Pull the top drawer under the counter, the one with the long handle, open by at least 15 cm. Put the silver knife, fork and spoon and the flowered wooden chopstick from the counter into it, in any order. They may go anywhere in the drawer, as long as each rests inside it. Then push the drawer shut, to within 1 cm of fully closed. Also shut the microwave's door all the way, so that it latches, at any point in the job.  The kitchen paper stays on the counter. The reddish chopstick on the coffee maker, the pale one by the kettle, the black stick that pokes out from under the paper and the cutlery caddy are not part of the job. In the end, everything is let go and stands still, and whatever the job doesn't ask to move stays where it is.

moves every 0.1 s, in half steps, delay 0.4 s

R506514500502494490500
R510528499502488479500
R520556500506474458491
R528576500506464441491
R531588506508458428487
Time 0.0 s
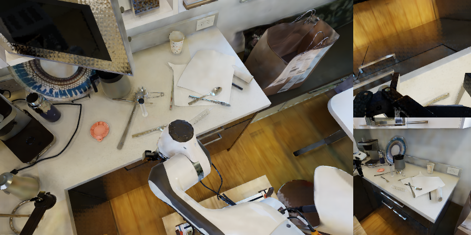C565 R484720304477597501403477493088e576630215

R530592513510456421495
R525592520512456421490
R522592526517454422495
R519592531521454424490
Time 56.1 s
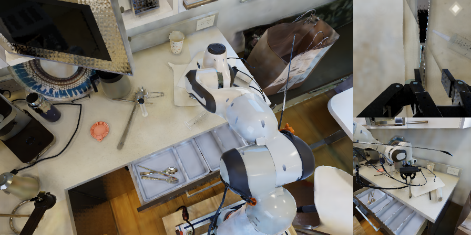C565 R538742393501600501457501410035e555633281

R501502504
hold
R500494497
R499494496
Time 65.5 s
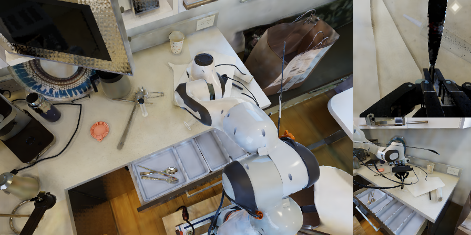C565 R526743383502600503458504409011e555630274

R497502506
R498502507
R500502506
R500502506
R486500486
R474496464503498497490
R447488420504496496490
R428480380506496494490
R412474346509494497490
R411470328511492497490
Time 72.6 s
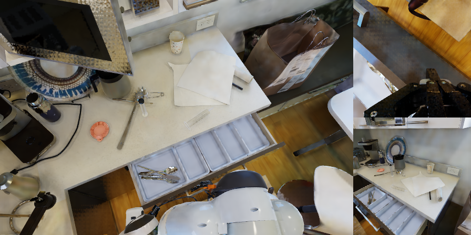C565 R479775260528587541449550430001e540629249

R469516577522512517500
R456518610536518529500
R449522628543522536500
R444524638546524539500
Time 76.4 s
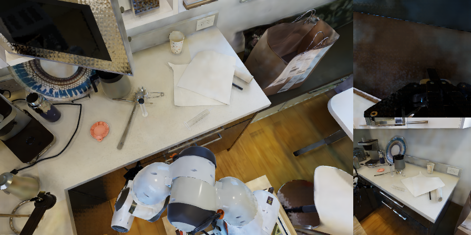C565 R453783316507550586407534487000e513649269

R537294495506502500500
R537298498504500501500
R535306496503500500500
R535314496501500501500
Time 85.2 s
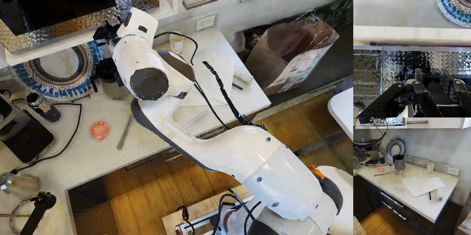C565 R455615379460535585410501457036e563624250

R526526478497506500512
R523522481500506500500
R523518481500506500500
R521514482500506500500
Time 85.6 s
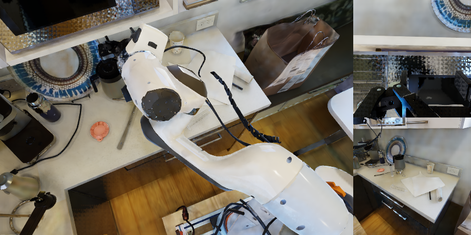C565 R460616370460536584410501457073e571624243

R516510485
R510506490
R504502496
hold
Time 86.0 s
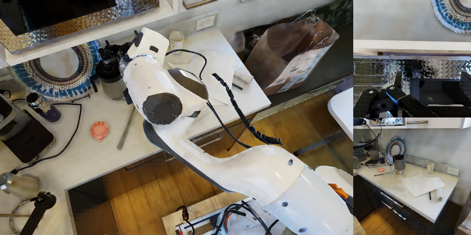C565 R461618368461536585409501458080e572624241

R497500506
R497498506
R494498506
R494498506
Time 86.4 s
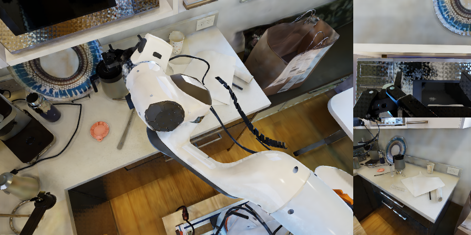C565 R463619366462536585409501459080e574625239

R494498506
R494498506
R496498504
R496498504
R496496504
R497494503
R497494503
R499496501
hold
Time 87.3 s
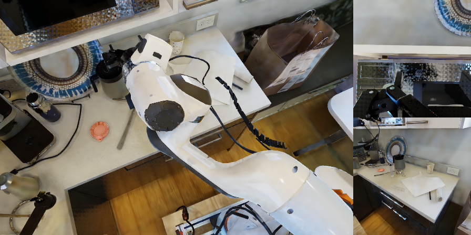C565 R463620367463537585409501459080e574625239

hold
hold
hold
hold
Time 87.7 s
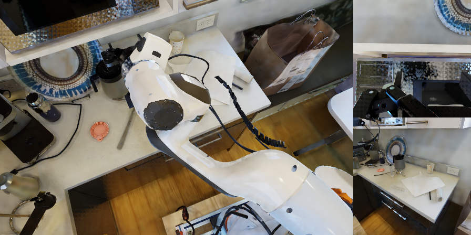C565 R463619367463536585409501459080e574625240

hold
hold
hold
hold
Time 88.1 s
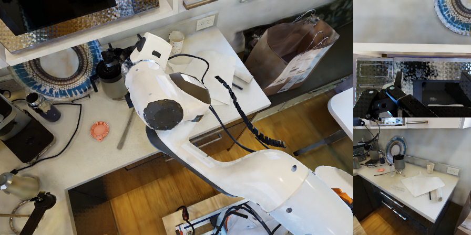C565 R463619367463536585409501459080e573625240

hold
hold
hold
hold
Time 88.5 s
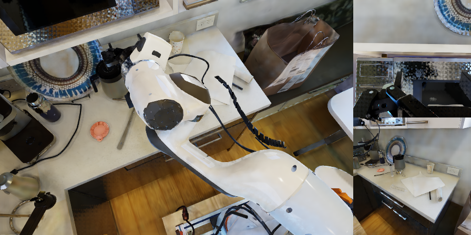C565 R463619367463536585409501459080e573625240

done
